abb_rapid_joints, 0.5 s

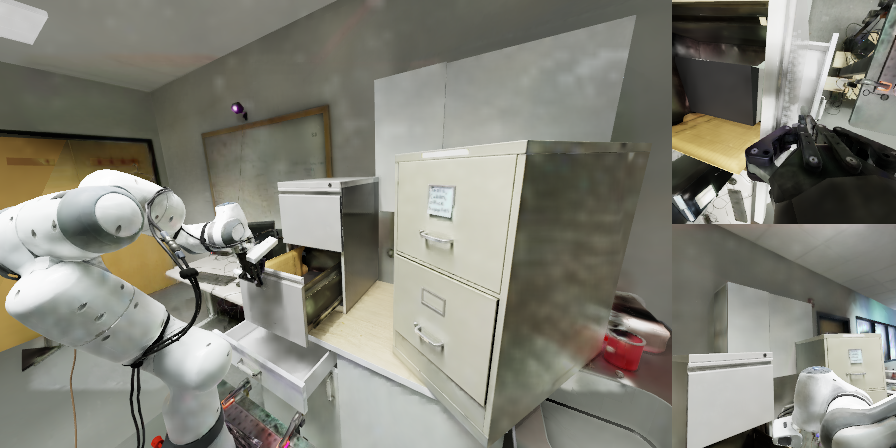R joints 10 -32 21 -150 4 132 -70, 375 201 300, 24 -2 -97, -96 -12 -24, 10. Camera -176 -552 734, 81 54 -23, 54 -84 -5
MoveAbsJ [10.0,-31.7,21.4,-150.4,4.1,132.2,-70.2], vmax, fine, tool0;
g_MoveTo 10.0;

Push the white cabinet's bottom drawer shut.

MoveAbsJ [10.6,-30.9,20.7,-152.0,5.1,134.8,-71.7], vmax, fine, tool0;
g_MoveTo 0.3;
